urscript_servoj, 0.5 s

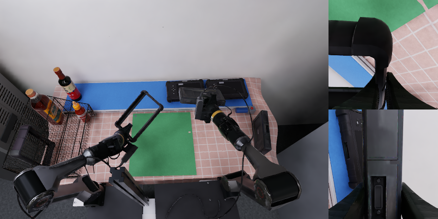R joints 11 68 -32 -23 -6 -56, 346 -209 212, 87 21 -44, 47 -11 87, 35. L joints -48 69 -34 38 40 58, 238 169 132, 59 1 -81, -59 69 -42, 5. Camera -140 -20 965, 51 -1 -86, -5 -100 -2
servoj([0.1854, 1.1801, -0.5627, -0.3946, -0.1068, -0.9839]) # right
rq_move(166) # right
servoj([-0.8403, 1.2056, -0.5953, 0.6640, 0.7050, 1.0207]) # left
rq_move(242) # left

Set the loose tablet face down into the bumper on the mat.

servoj([-0.1074, 1.2160, -0.4520, -0.5683, -0.6772, -1.0021]) # right
rq_move(255) # right
servoj([-1.0421, 1.4748, -0.7530, 0.6110, 0.8348, 1.0756]) # left
rq_move(255) # left
